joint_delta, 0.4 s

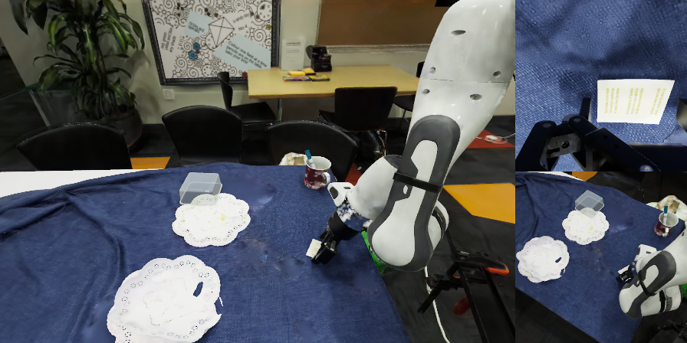R joints -28 50 11 -136 8 206 -23, 497 -134 8, 35 -4 -94, 13 99 0, 82. Camera 507 347 588, 27 -78 -57, -95 -32 -1

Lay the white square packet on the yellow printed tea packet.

R500511500506499514501492
